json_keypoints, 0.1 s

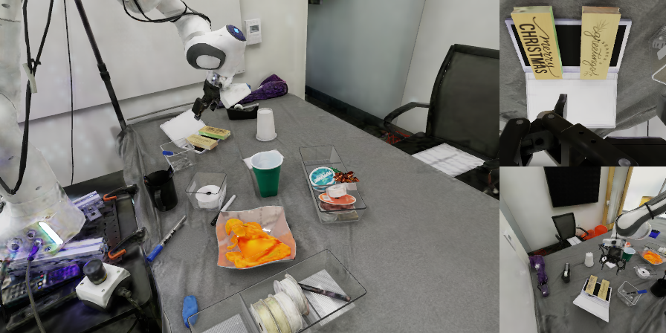R 520 260 155, -27 46 -85, -86 -51 0, 84. Camera 264 -728 588, 32 76 -56, 90 -44 -8
{"arm": {"points": [552.1, 205.6, 256.3, 564.4, 286.9, 154.7, 475.2, 234.0, 154.4]}}

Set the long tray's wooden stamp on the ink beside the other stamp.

{"arm": {"points": [552.8, 207.5, 254.4, 565.1, 289.2, 152.9, 475.6, 235.9, 152.6]}}
